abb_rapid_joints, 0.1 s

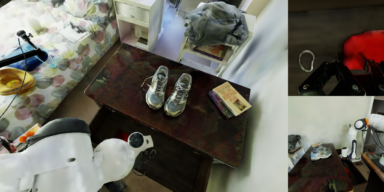R joints -35 64 2 -114 -45 178 0, 431 -207 -268, 0 0 -100, -20 98 0, 41. Camera 378 -298 709, 35 30 -89, 66 -75 1
MoveAbsJ [-35.0,64.1,1.6,-114.4,-44.9,177.7,-0.2], vmax, fine, tool0;
g_MoveTo 41.5;

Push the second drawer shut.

MoveAbsJ [-36.0,60.6,2.1,-117.4,-45.3,177.0,-0.3], vmax, fine, tool0;
g_MoveTo 42.1;
